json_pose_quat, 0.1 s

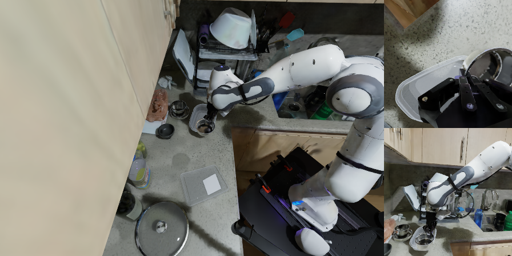R 590 135 93, -2 9 -100, -24 97 9, 4. Camera 158 595 844, 49 -37 -79, -60 -80 0
{"arm": {"position": [0.590, 0.135, 0.093], "rotation": [0.004, 0.120, -0.992, -0.046], "gripper": 0.004}}

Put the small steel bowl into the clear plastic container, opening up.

{"arm": {"position": [0.657, 0.094, 0.100], "rotation": [0.011, 0.156, -0.986, -0.058], "gripper": 0.000}}
